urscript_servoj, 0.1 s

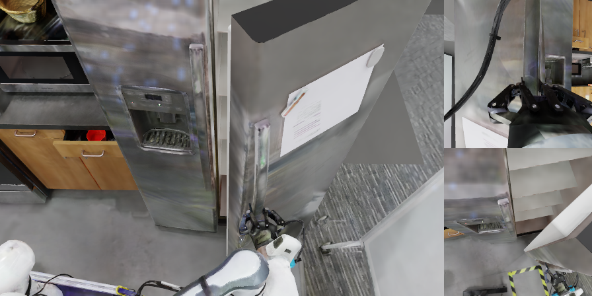R joints 59 -73 -108 -72 6 112 -95, 677 331 284, -26 91 -34, -96 -27 0, 35. Camera 628 -112 1327, -7 52 -85, 99 13 0
servoj([1.0226, -1.2667, -1.8872, -1.2533, 0.1026, 1.9503, -1.6536])
rq_move(155)

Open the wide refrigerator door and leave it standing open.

servoj([1.0856, -1.2998, -1.9068, -1.0723, 0.0821, 1.8342, -1.6383])
rq_move(255)
